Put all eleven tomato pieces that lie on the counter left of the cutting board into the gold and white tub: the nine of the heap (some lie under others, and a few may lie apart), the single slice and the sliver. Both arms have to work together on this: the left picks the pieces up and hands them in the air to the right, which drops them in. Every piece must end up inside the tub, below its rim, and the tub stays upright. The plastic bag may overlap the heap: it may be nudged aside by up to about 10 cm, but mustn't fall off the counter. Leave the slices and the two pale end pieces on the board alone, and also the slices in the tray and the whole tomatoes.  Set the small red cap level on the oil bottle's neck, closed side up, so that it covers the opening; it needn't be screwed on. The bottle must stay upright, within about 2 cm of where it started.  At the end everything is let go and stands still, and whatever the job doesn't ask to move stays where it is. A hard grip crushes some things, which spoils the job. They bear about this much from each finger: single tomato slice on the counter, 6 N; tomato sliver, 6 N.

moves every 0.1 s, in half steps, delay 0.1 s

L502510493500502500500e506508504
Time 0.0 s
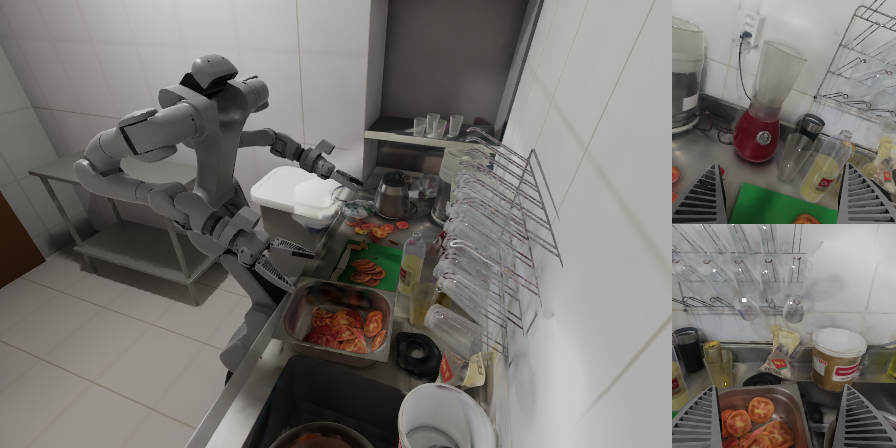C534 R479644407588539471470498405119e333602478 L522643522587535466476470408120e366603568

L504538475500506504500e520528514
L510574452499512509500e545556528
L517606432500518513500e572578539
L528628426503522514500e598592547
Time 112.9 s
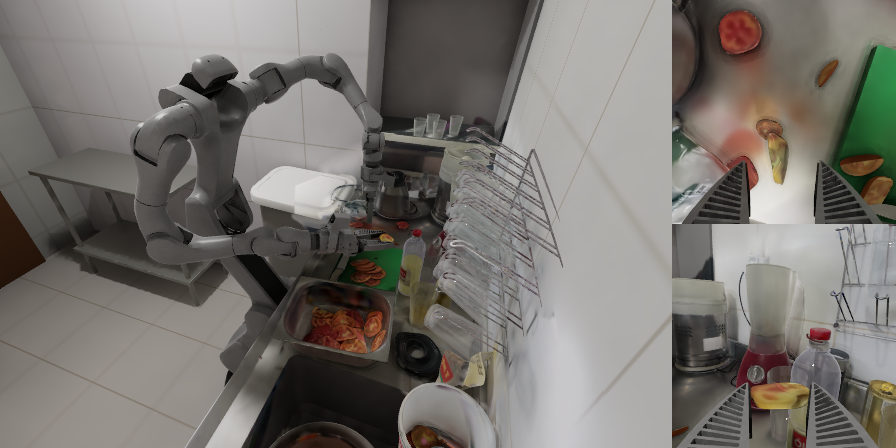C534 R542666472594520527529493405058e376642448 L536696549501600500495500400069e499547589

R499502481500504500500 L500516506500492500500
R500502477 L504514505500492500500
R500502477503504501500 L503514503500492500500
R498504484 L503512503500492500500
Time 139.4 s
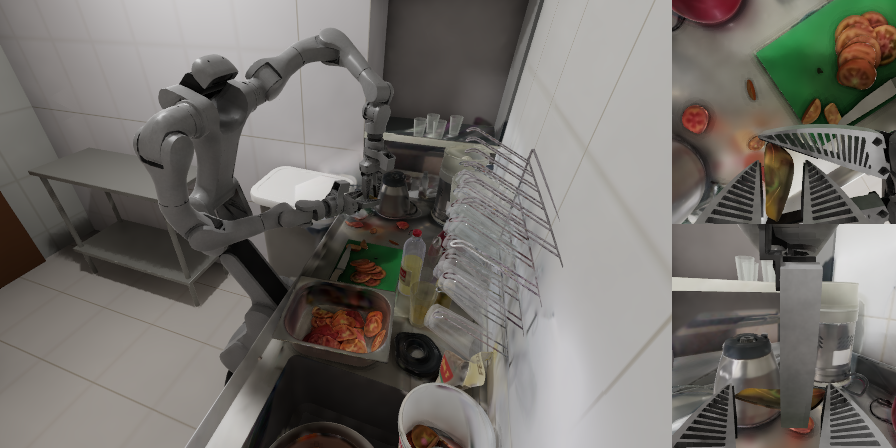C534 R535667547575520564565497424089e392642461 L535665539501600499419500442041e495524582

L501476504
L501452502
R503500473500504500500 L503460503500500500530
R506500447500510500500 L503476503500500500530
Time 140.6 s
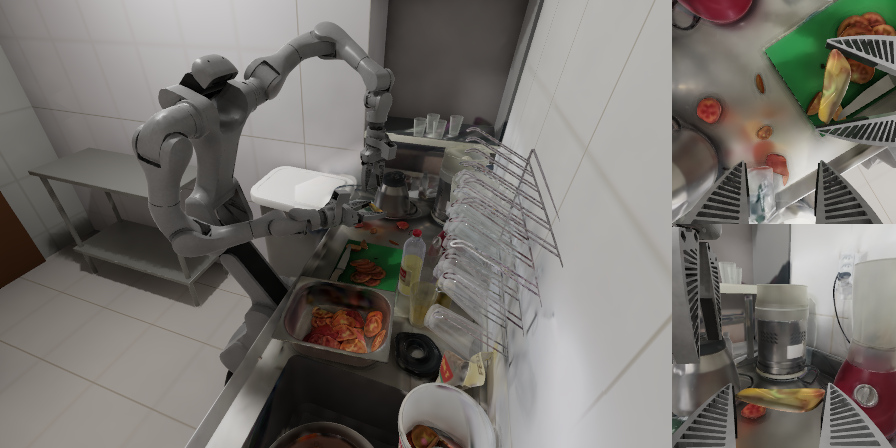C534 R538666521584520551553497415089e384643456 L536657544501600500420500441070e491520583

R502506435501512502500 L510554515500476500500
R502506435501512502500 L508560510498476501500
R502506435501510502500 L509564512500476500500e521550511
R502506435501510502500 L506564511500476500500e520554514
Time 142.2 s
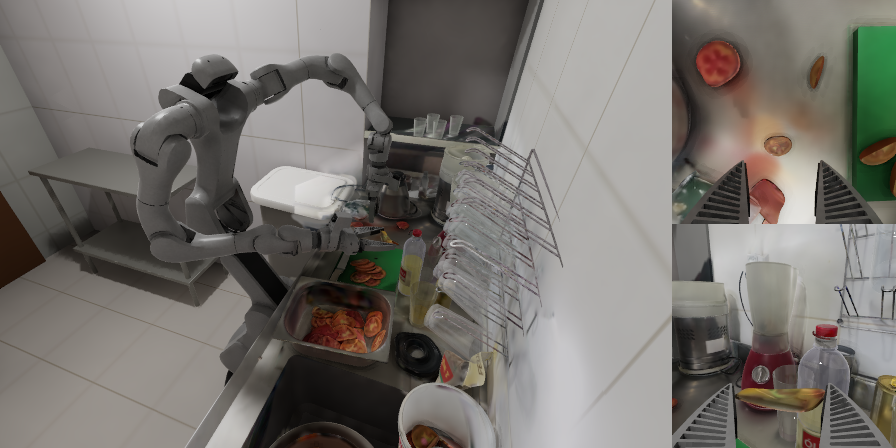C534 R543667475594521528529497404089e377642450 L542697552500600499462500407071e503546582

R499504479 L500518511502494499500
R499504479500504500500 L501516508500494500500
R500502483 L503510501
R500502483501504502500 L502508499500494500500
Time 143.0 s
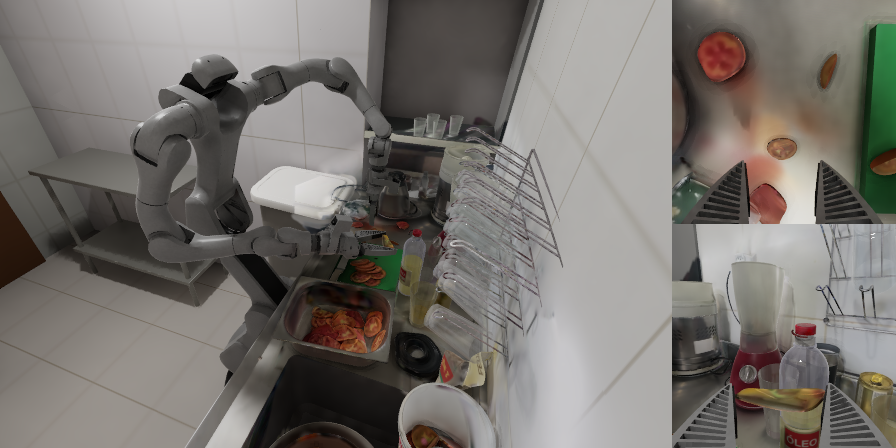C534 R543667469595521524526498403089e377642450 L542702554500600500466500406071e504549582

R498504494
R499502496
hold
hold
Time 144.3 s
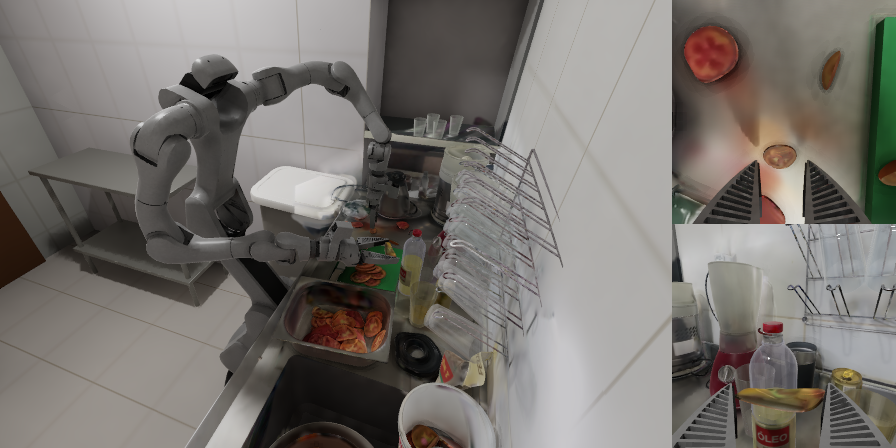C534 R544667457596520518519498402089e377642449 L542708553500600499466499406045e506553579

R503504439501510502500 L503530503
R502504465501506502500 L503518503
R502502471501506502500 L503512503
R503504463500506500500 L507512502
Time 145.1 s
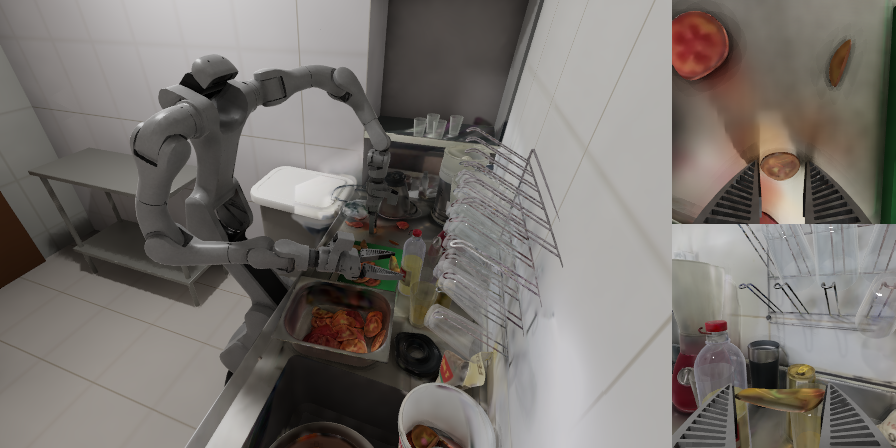C534 R546667441597521509509499400089e378643448 L542715553500600499465499406045e508558576

R504500482 L507504502
R503500484 L507502502
R503500486500502500500 L507500502
R503502490 L507500502
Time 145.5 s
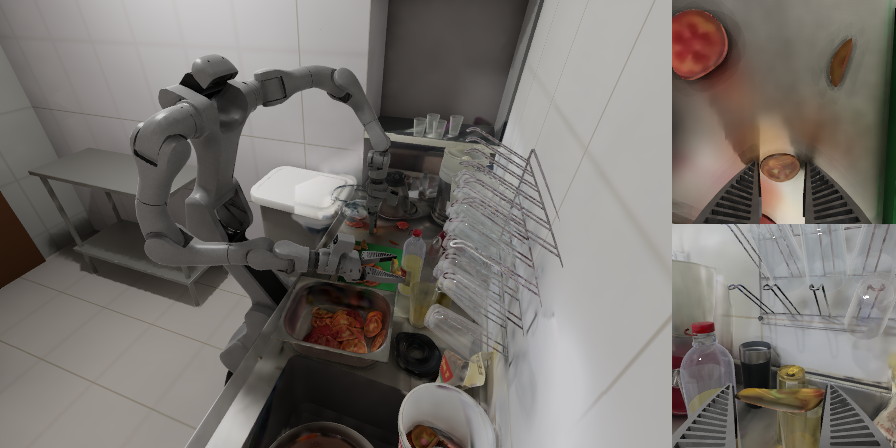C534 R546667437598521507507498400089e379643447 L542716553500600499465499406045e508558576

R503500490 L507502502
R502498489 L504502500
R503498490500502500500
R503496497
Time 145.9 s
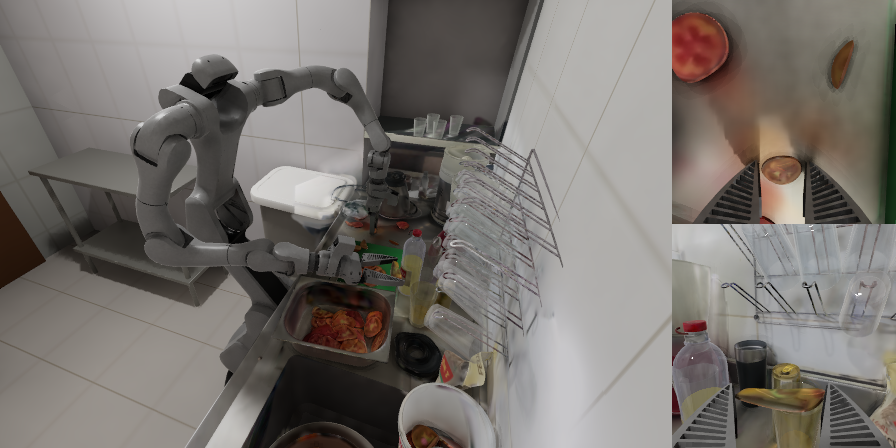C534 R546668435598521506506499400089e379643447 L542716554500600499464499407045e509558575

hold
hold
hold
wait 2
L500502500
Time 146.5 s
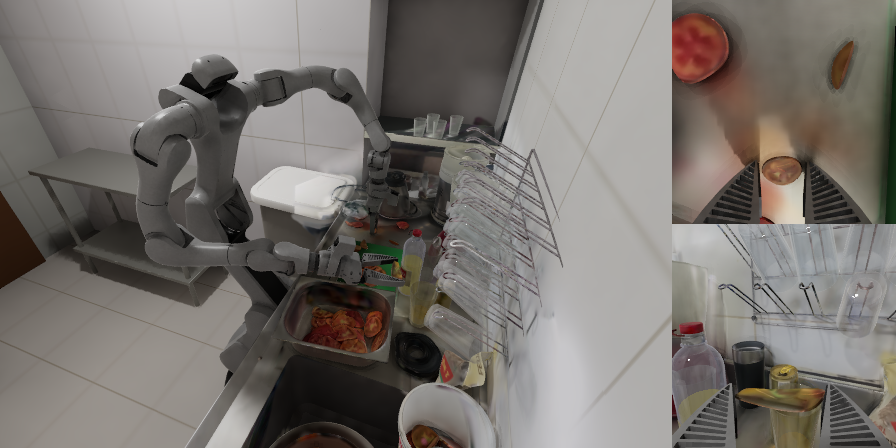C534 R546667434598521505505499400089e379643447 L542716554500600499464499407045e509558575

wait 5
R503500473500504500500 L500502500500500500492
R504502447500508500500 L500502500500500500492
R505504432501510502500 L498498501500500500495
R505502434501510502500
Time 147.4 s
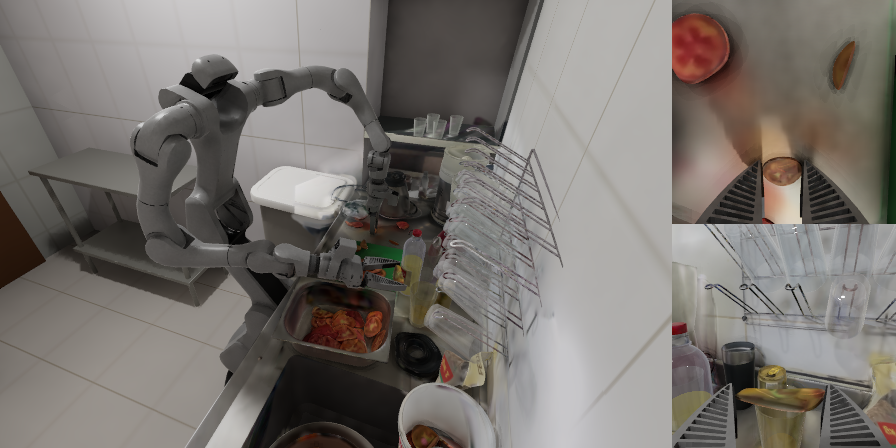C534 R547667428598521502502498400089e381643446 L543716554500600499464499407039e509558575

R505502434500512500500
R505504434502512499500
R505500434502510499500 L496476501
R507496431502510499500 L498454501
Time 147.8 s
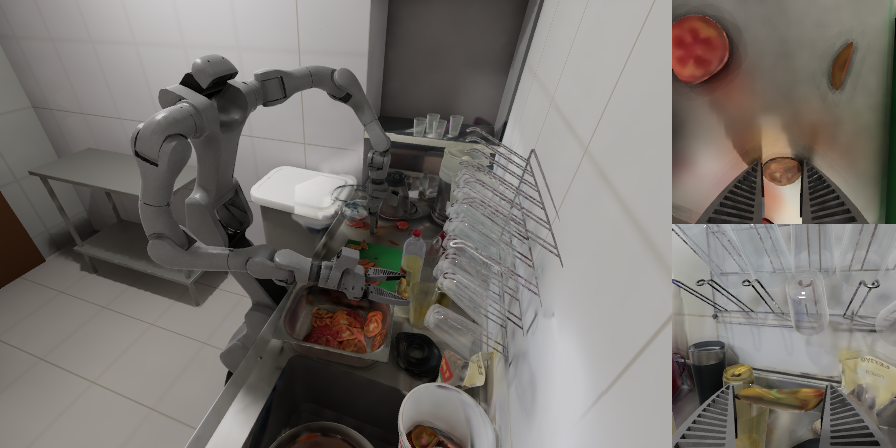C534 R548668415597522494494498400089e383644445 L543715554501600499464499407039e508557576

R507498433502512499500 L499442496500502500500
R505502434503512501500 L495440493501504502500
R504502441503510501500 L490434485501514502500
R504502447500508500500 L485428478498520501500e477466530
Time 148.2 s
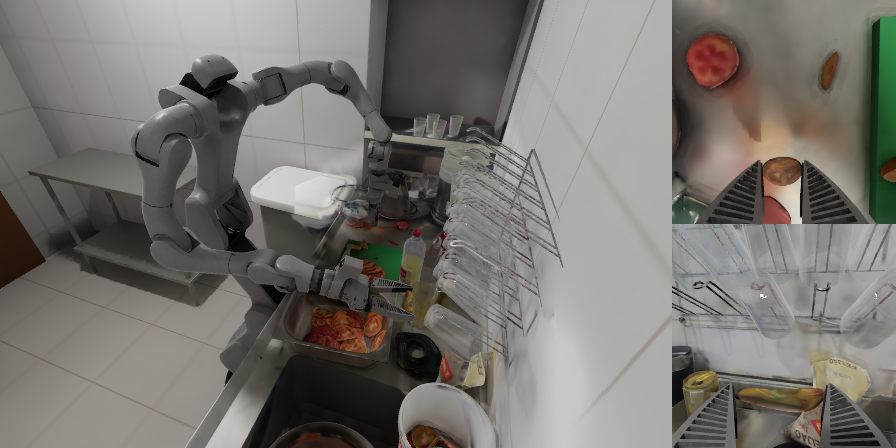C534 R550667401597522486487498401089e387644443 L542705553501600500461500408039e505551580

R503502456500506500500 L489434481500522500500e477472530
R504498454502508499500 L488436479500522500500
R504498447502508499500 L483434478501526502500
R503502456502508499500 L489440481500522500500
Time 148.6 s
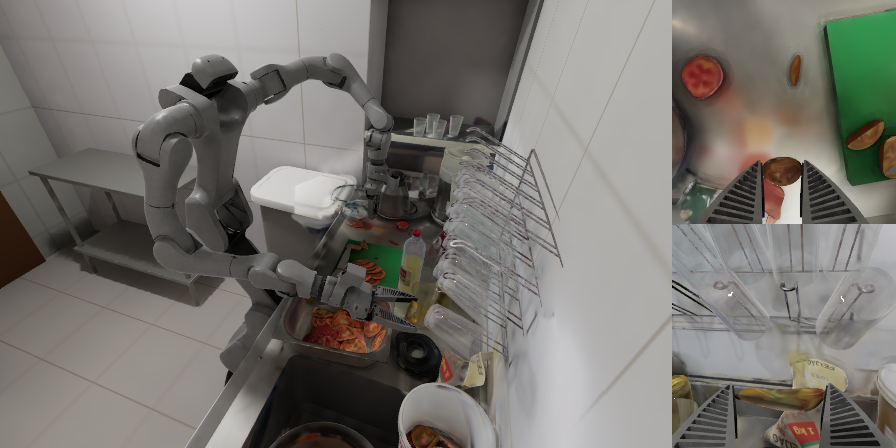C534 R551667392596522481481498402089e390644442 L540692549500600500446500416039e501545585

R503502456502508499500 L489440476498522501500
R503502450502508499500 L486434475498526501500
R504500454500506500500 L487440477500524500500
R504498454500508500500 L485440478500524500500
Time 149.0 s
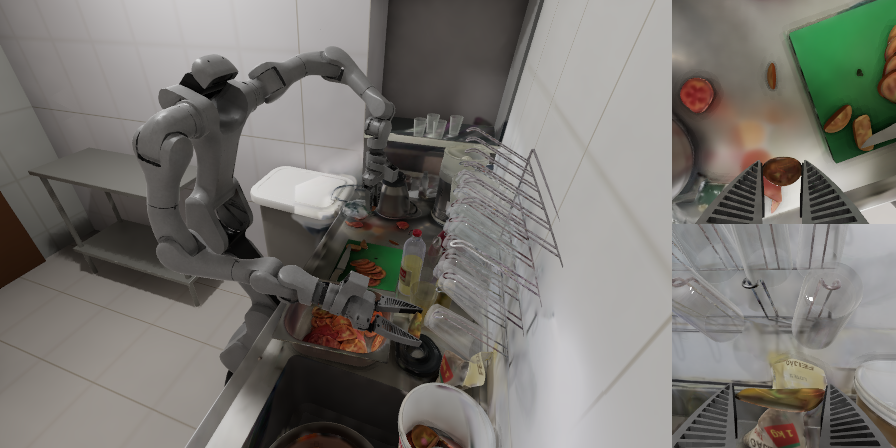C534 R551668383595522477476498403089e393644440 L537680545500600499433500426039e499538586

R503498445502510499500 L485434478501526502500
R503500456502506499500 L489446481501520502500
R503502452502508499500 L491458486500516500500
R505500438502510499500 L489460489500516500500e489464489
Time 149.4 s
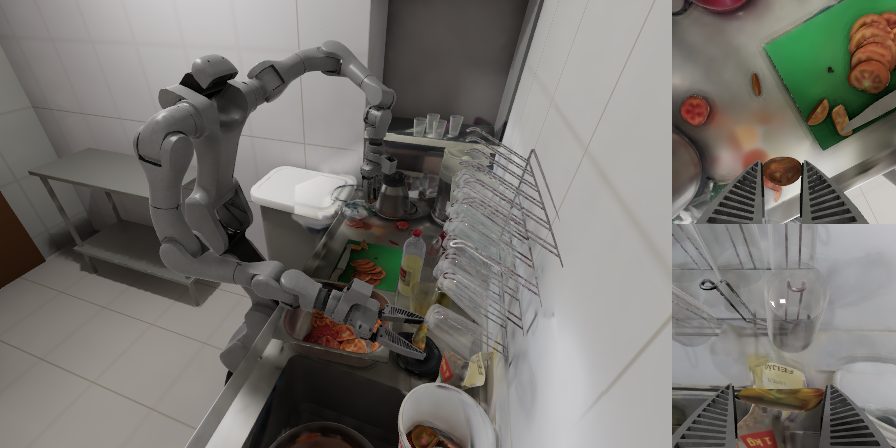C534 R552667374593522471471498404089e397644438 L535669541500600499423500437039e496533586

R505498432502510499500 L491474493500510500500e494464483
R507496431500510500500 L505484492
R507498431500512500500 L504494494
R505498432502512499500
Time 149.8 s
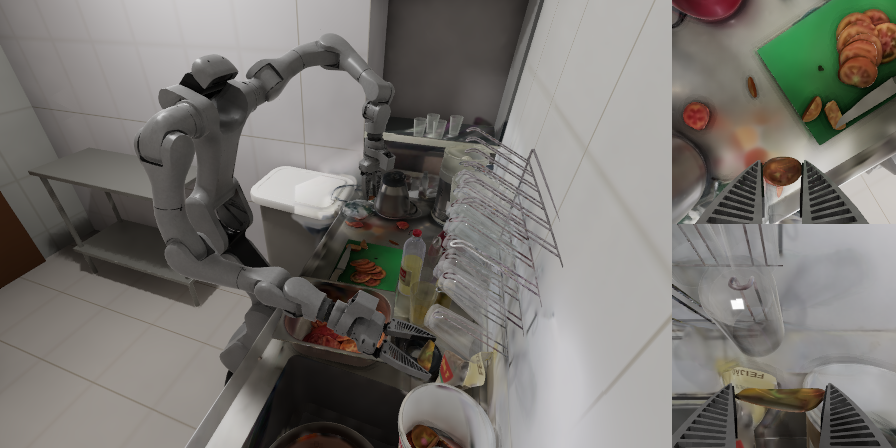C534 R554668361591523465464498407089e403644435 L534665540500600500419500441039e495528585

R504498430502512499500 Le502480482
R507498431502510499500 Le501478478
R507496431501510497500 L508492493
R506492430499512498500
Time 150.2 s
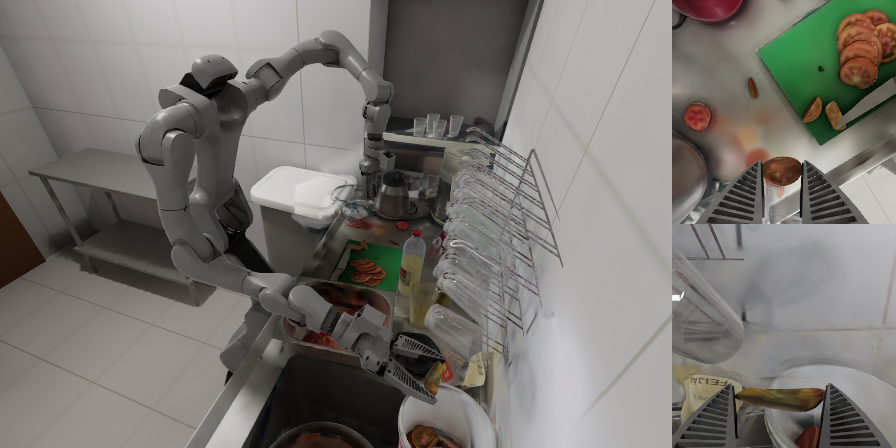C534 R555668348588524458457498410089e409642432 L535664539501600499419500442039e495526583

R506492430499512498500 L493504505
R506492430499510498500 L495502504
R504492437499510498500 Le501488487
R505492445499510498500 Le501488487
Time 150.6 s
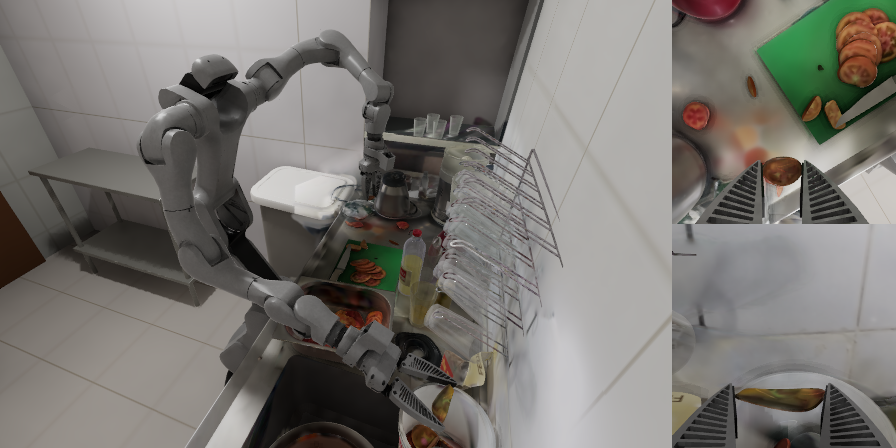C534 R556668335584524452451498413089e416640428 L534665540500600500419500441039e495525583

R503492467499506498518 L503498497
R499492485499502498518 L500500500
R497496493500500500511
R497498493
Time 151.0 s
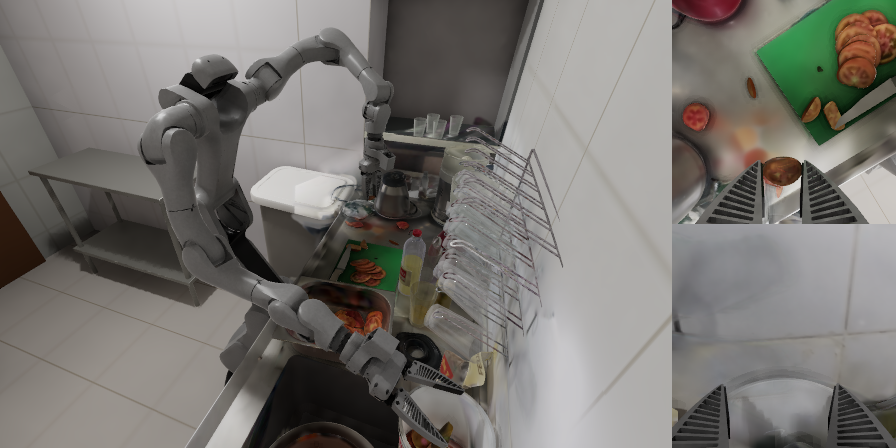C534 R557668330583523449448498415105e419639426 L534664539500600499419500441039e495524581

R498498494
R497498497
hold
R474498516
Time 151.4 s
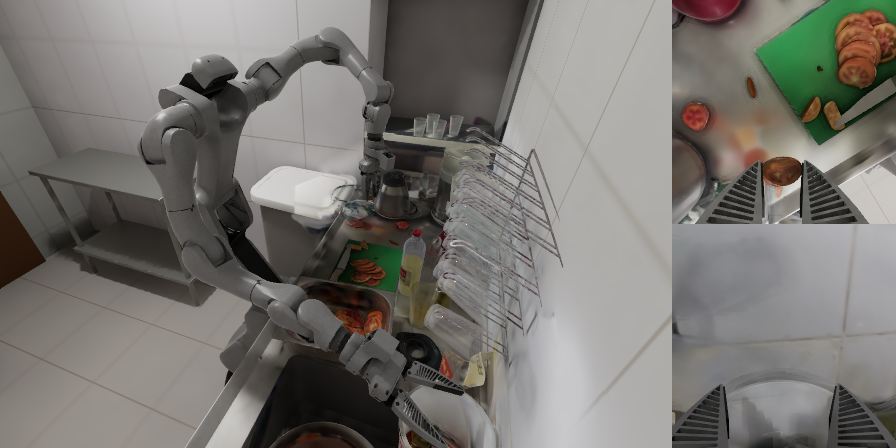C534 R557667329583523449448498415105e418639426 L534664540500600499419500441039e495524581

R450498531
R441504537
R460510524
R467508521
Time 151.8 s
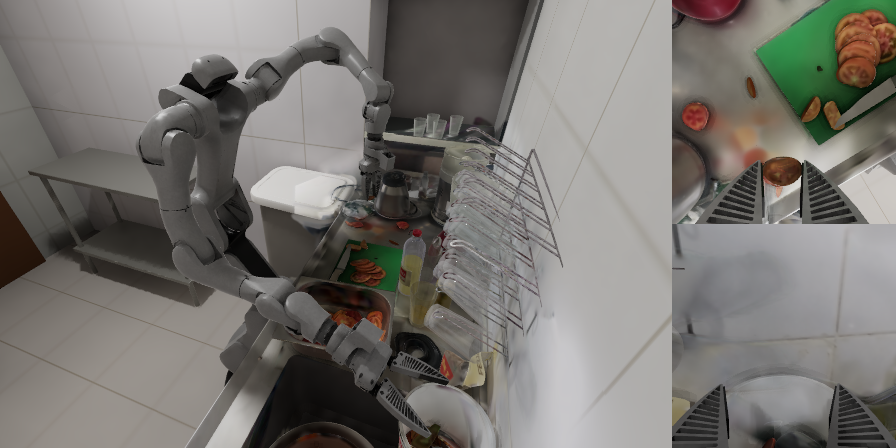C534 R549665334583523449448498414105e410642430 L534664540500600499419500441039e495524581

R468502518
R468504518
R474506516
R480504514
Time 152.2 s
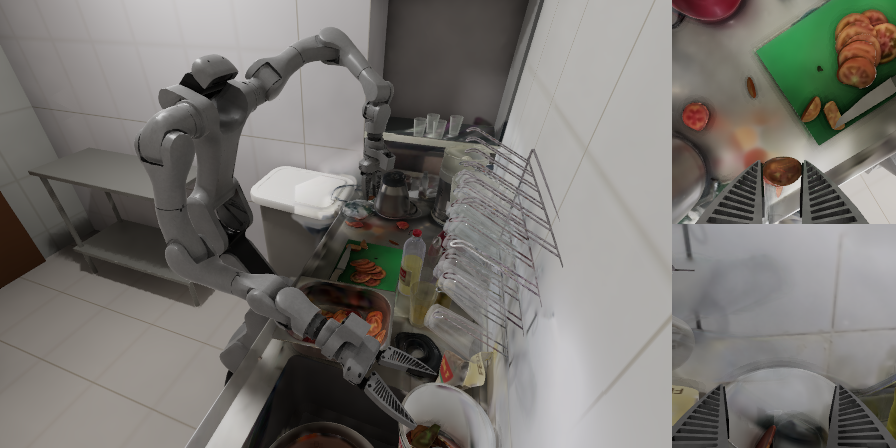C534 R543665337583523449448498414105e404643432 L534664540500600499419500441039e495524581

R482504509
R486504507
R488504507
R488502507
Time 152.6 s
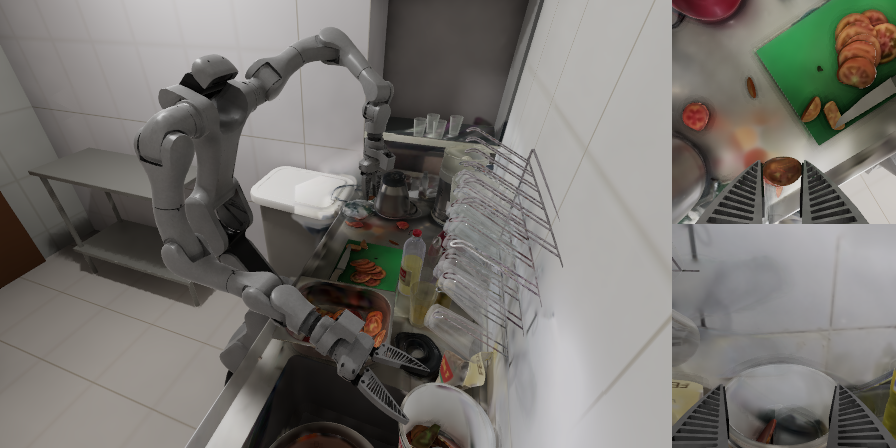C534 R540665339583523449448498414105e401644434 L534664540500600499419500441039e495524581

R488502507
R488504507
R491504503
R496504501
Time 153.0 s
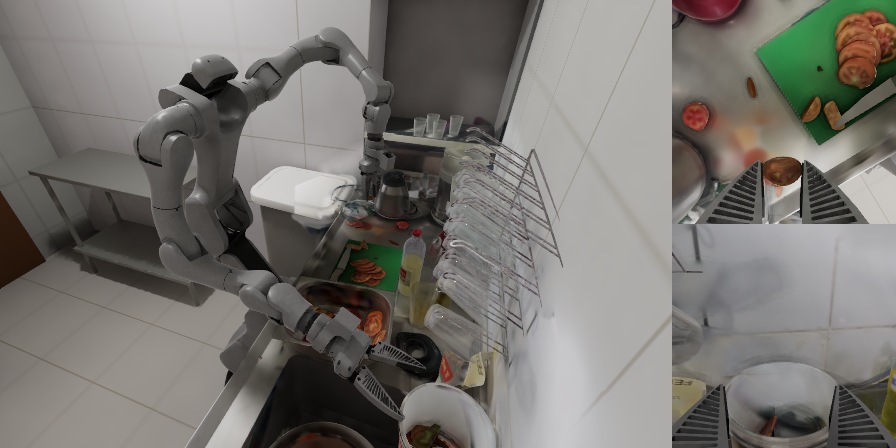C534 R539665340583523449448498414105e399644435 L534664540500600499419500441039e495524581

hold
hold
R506502517500498500500e497500503
R529504566498486501500e490502508
R555504635494470502500e479502512
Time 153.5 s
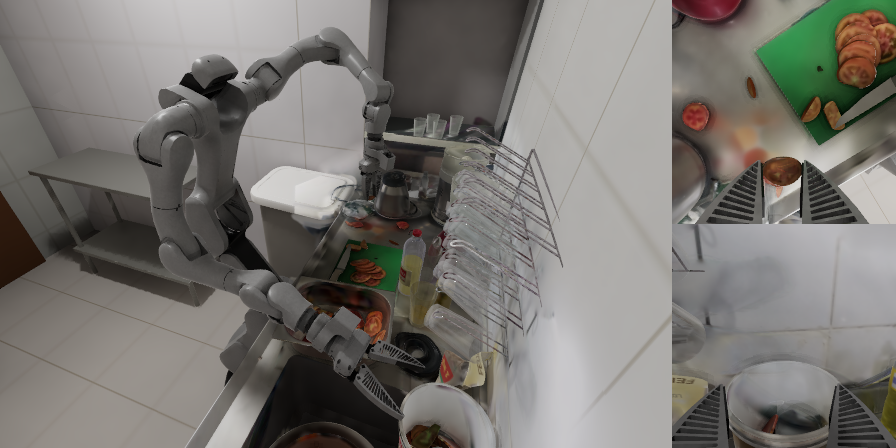C534 R540666344584523451450498413105e398644436 L534664540500600499419500441039e495524581

R568504699491458503500e470502516
R566506757493448503500e460502519
R548510807493440503500e451500523
R515512840494436500500e445498525
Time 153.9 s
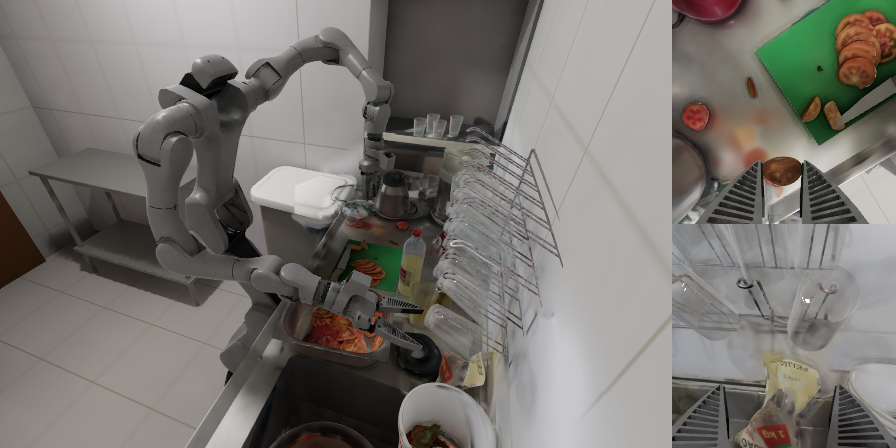C534 R553668391595524480481493402105e392644439 L534664540500600499419500441039e495524581

R478510860498434501500e438494523
R473504708500462500500e462496512
R452500704500462500500e462494512
R415492794502446499500e449490517
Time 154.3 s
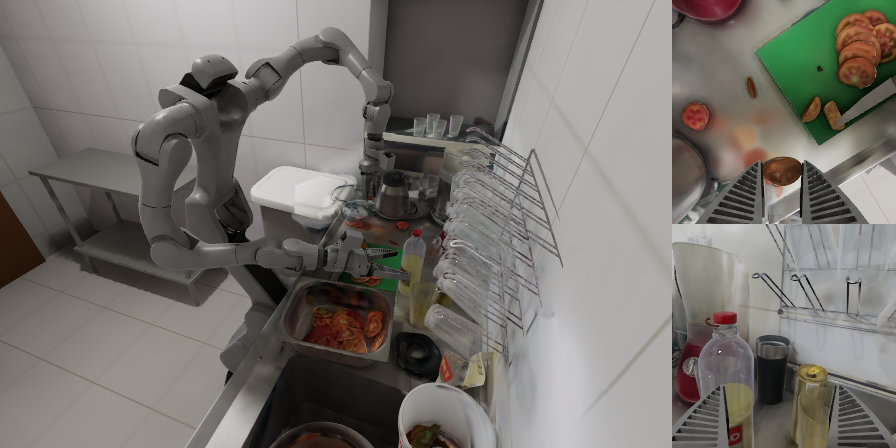C534 R549670451595525517520492402105e382644443 L534664540500600499419500441039e495524581

R435492697504464499500e464492511
R425486666506468498500e464492507
R389474723507456497500e457488510
R373468722507456497500e453486511
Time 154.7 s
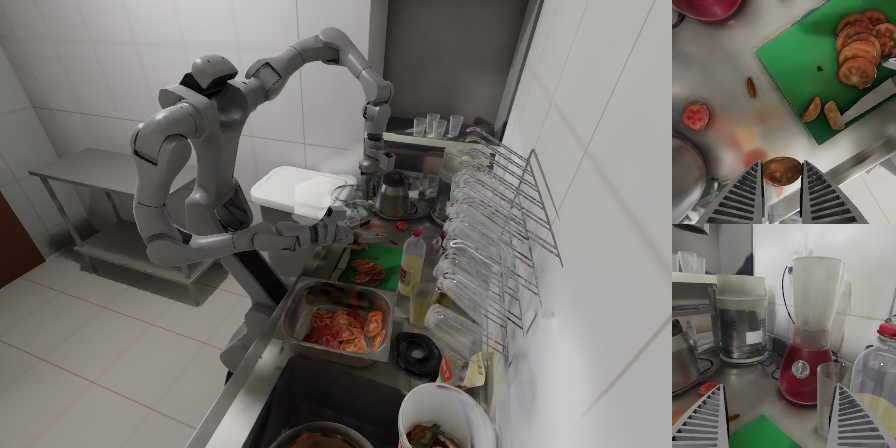C534 R532668498586523546548496413105e375642446 L534664540500600499419500441039e495524581

R400470655506468498500e464488507
R437478588506482498500e480494503
R474490533502494499500e489496500
R493496509
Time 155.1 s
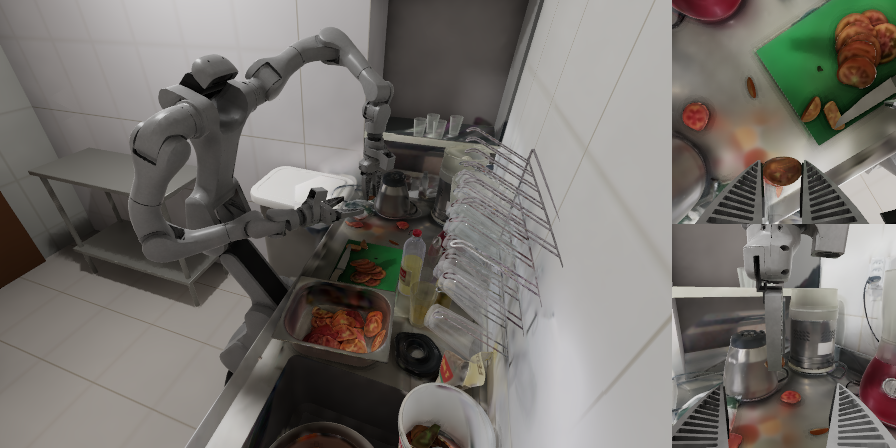C534 R514663525575520563565499424105e368640447 L534664540500600499419500441039e495524581

hold
hold
hold
R516504515499500498460
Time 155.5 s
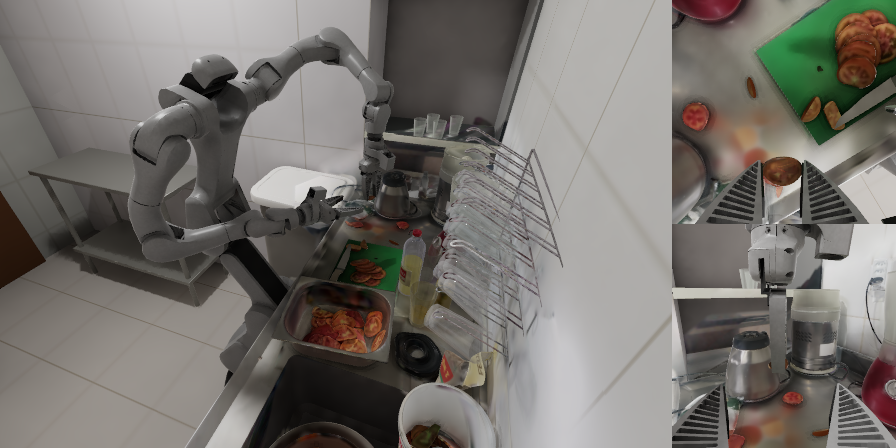C534 R514662526575520563565499424105e369640447 L534664540500600499419500441039e495524581

R533508531499500498460
R545502535499500496460
R547498536499500496481
R550500537499500496492
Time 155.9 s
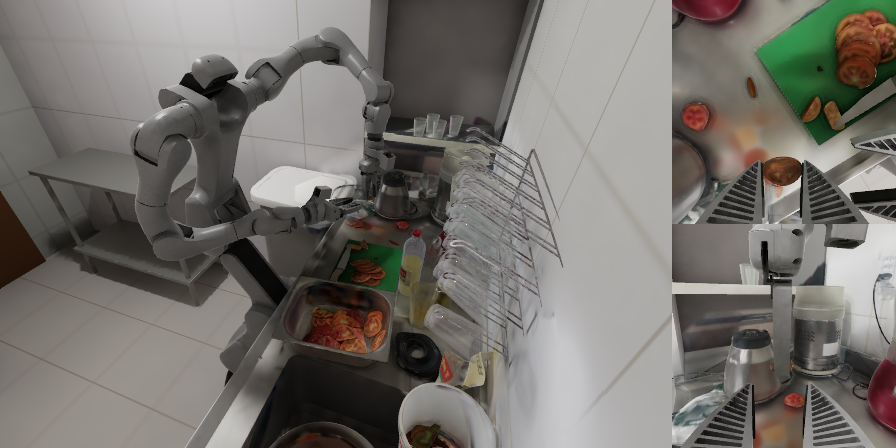C534 R519665532575520563565498424046e374642451 L534664540500600499419500441039e495524581

R550502537
R547498536499500496500
R545496535
R538496528
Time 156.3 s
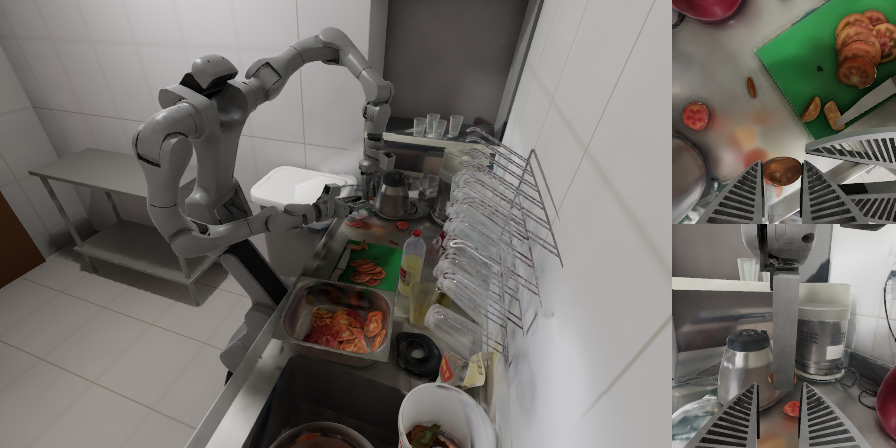C534 R528667539575521563565496424042e384643456 L534664540500600499419500441039e495524581

R534498524
R526496518
R521494516
R512494508499498498485
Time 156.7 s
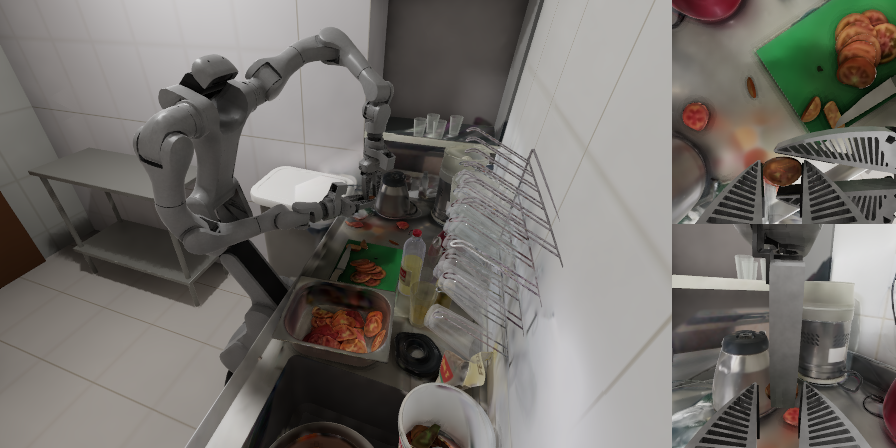C534 R533668544575520563565496424042e390642459 L534664540500600499419500441039e495524581

R505494502499498498485
R501496502499500498494
R501496502
R501496502
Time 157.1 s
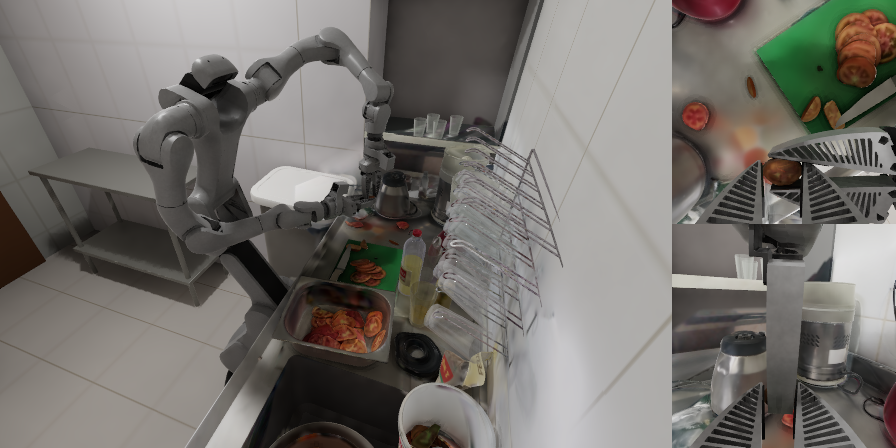C534 R534668544575520563565495424030e391642459 L534665540500600499419500441039e495524581

R501496502
R501496502502500499506 L500500500500500500515
R501496502 L500500500500500500515
L499500498500500500509
hold
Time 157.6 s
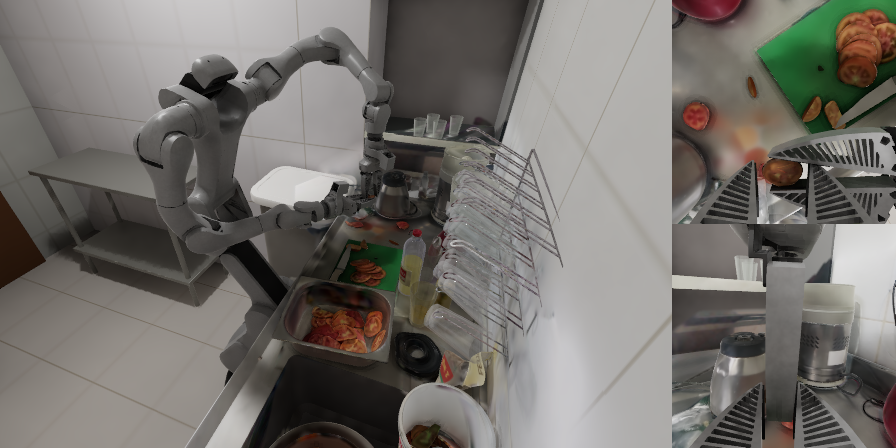C534 R534667544575520563565495424030e391642459 L534665540500600500419500441052e495524581

hold
hold
L497476499
L497452499
R501504474500504500500 L499458503501500502527
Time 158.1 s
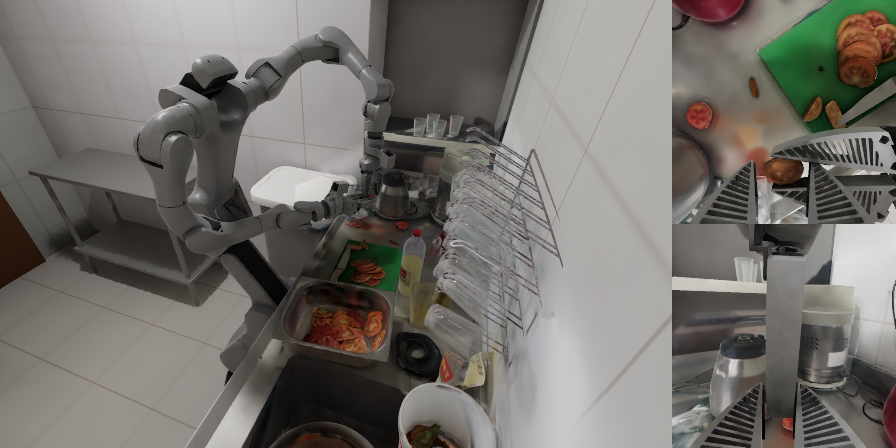C534 R535666544575519563565495424030e391642459 L535662540501600500419501441053e494523581

R504504447500508500500 L499474509501500502527
R507500431501510502500 L503484518501500502513
R507500431501512502500 L504486522
R505506432501512502500 L501492525
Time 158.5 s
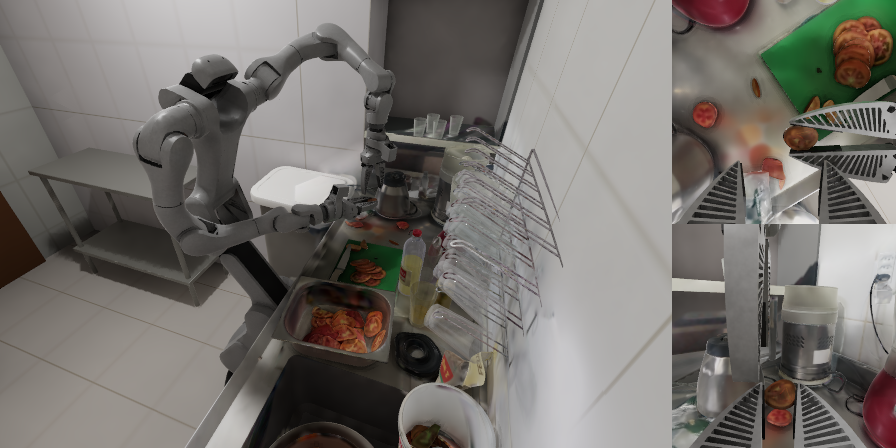C534 R536666535578519559561495421030e388643457 L535656541500600499419500442079e492521583

R503506433501512502500 L500498528e489496511
R505504432501512502500 L491524529e493508515
R505504432501510502500 L492544524499502498500
R504504430501510502500 L483558523500504500500
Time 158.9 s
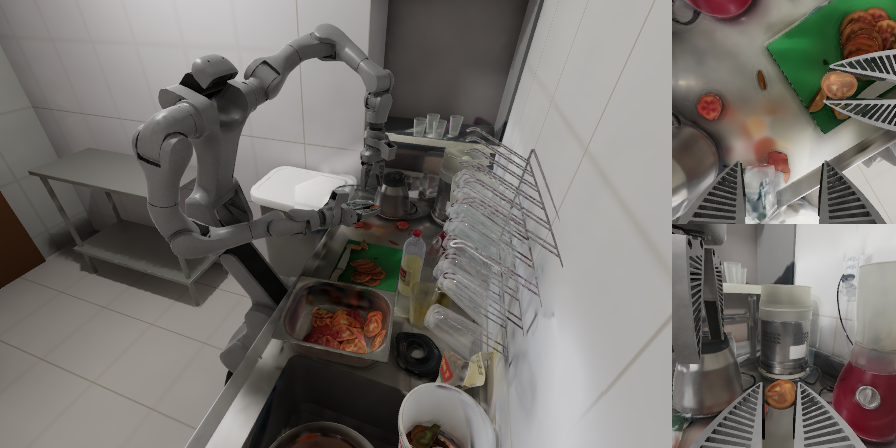C534 R537666521583519553554495416030e384643454 L535659547500600500419500442079e491522586

R503504433501512502500 L481562522
R503506435501512502500 L481562522500504500500
R505506432501512502500 L481562524e499550532
R504502430500512500500 L480562520498504501500e499552530
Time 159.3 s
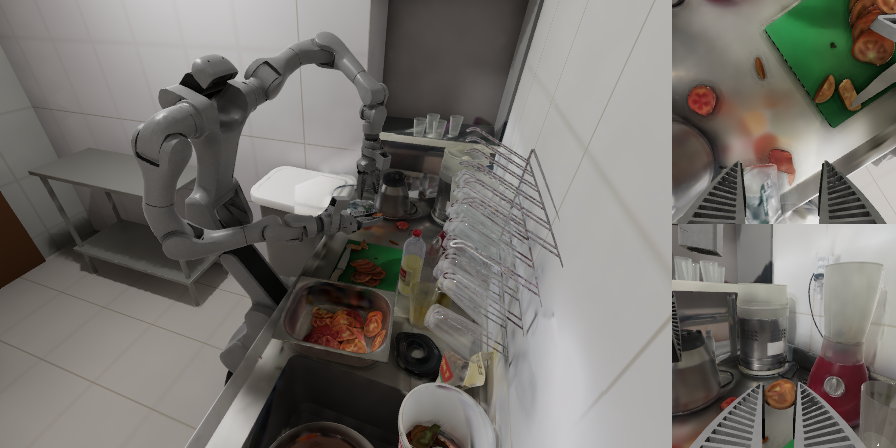C534 R539667508587520546547496412030e381643452 L533670551501600500417501444079e491529590

R503500433500512500500 L473566525
R505500434501510502500 L473564521499502503500
R505500434501510502500 L477562519501504502500
R505504432501512502500 L477564519
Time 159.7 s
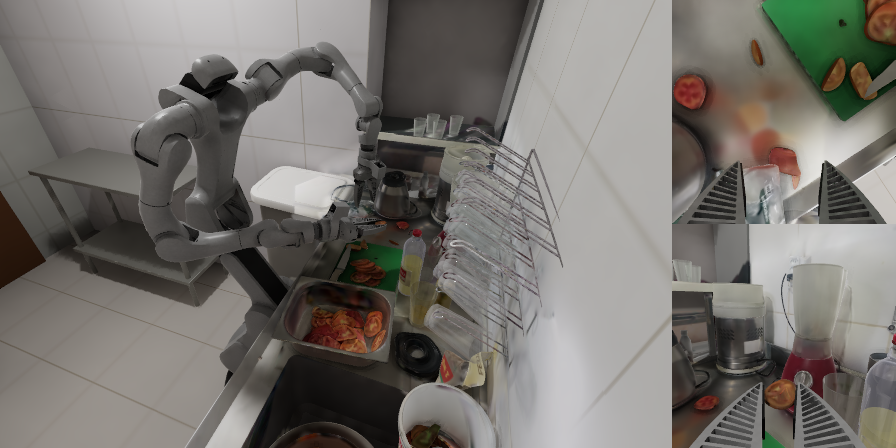C534 R540666494590520539540496409030e378643450 L530683557501600500416501445079e491537594

R503504433501512502500 L478564521499504503500e498548518
R502502461500506500500 L485540516e494540519
R502504465500506500500 L478538517
R503502456501508502500 L484540521
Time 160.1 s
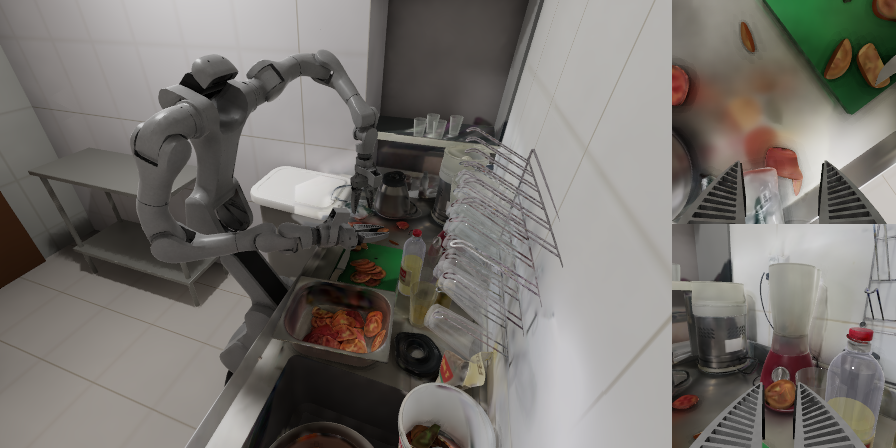C534 R541667484592520533535496406030e377642449 L528692559501600499415500447079e491544596

R503502456501508502500 L487540516
R502502476 L489524511
R501504478 L493516509e496516508
R501502474500504500500 L495516508502502499500e496518508
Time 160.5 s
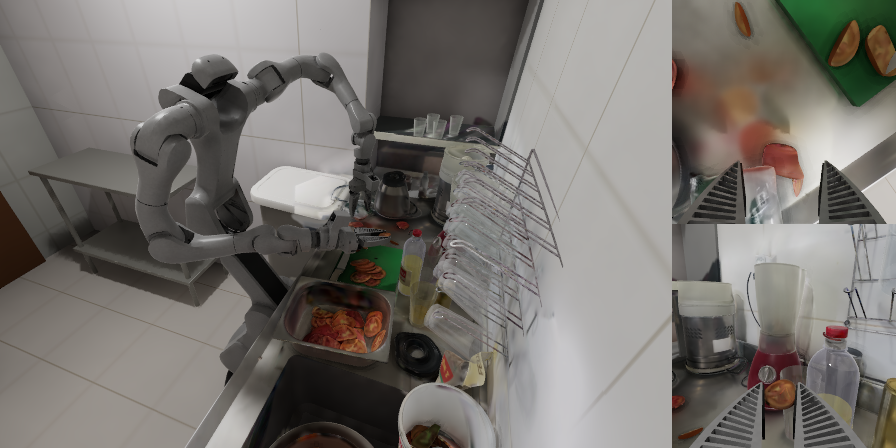C534 R542667477593520530531496405030e377642449 L526698561501600499415500447079e492547596

R502502476 L485518512
R501500480500504500500 L487514511
R500500483 L494510507
R501500485503504501500 L496510506
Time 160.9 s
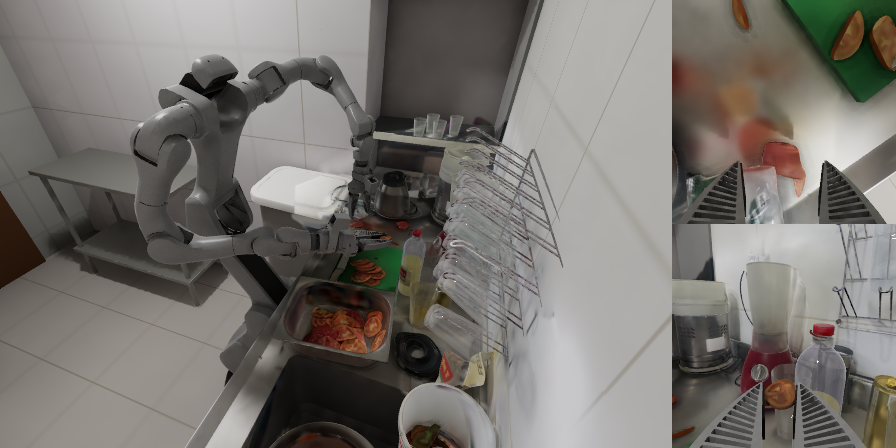C534 R542667474594520528530496405030e376642448 L525700562500600499415500448079e492549597

R503500484 L498510507
R503500484 L498510507
R501502485500502500500 L498508507
R499502492 L500506506
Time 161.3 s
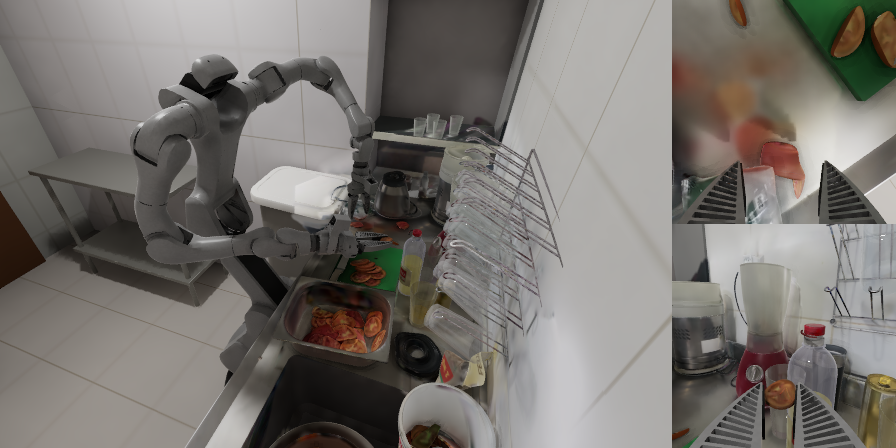C534 R542667471594520527528497404030e376642448 L525702563500600499415500448079e492549597

R500500496 L500504504
R500500496 L500502504
R500500496
R500500496
R500500496
hold
